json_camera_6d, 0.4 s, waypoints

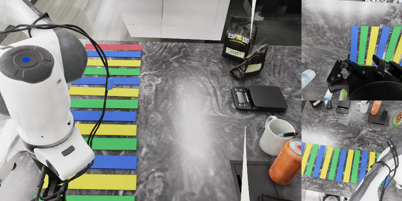R -189 199 572, -7 73 68, -2 -69 73, 86. Camera 711, 1 -72 -70
{"arm": {"position": [-0.189, 0.199, 0.572], "rotation": [-0.998, -0.034, -0.060, -0.020, -0.687, 0.727], "gripper": 0.086}}

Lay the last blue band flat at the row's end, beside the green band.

{"arm": {"position": [-0.135, 0.174, 0.562], "rotation": [-1.000, -0.021, -0.021, -0.001, -0.697, 0.717], "gripper": 0.086}}
